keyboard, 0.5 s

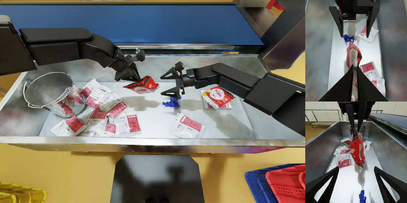R 46 427 331, -94 33 2, 2 0 100, 89. L -66 386 331, 57 82 -2, -2 -1 -100, 8. Base. Camera 682, -1 87 50, 100 1 0

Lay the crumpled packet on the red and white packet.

R> a40 f13 w6 z2 L> x8
